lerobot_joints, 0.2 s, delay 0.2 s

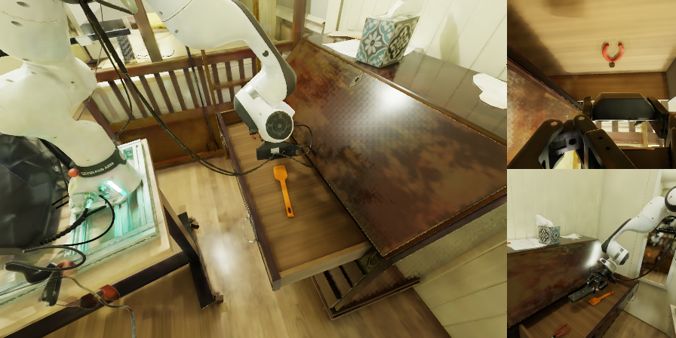R joints -34 34 17 -120 65 130 -147, 567 -10 180, 28 76 -59, -95 32 -3, 56. Camera 253 -628 667, 25 65 -72, 90 -44 -8
{"j1.pos": -34.2, "j2.pos": 34.1, "j3.pos": 16.5, "j4.pos": -120.1, "j5.pos": 65.4, "j6.pos": 129.5, "j7.pos": -146.7, "grip.pos": 64}

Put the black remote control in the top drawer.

{"j1.pos": -37.7, "j2.pos": 53.4, "j3.pos": 15.6, "j4.pos": -108.1, "j5.pos": 61.3, "j6.pos": 127.0, "j7.pos": -153.0, "grip.pos": 18}
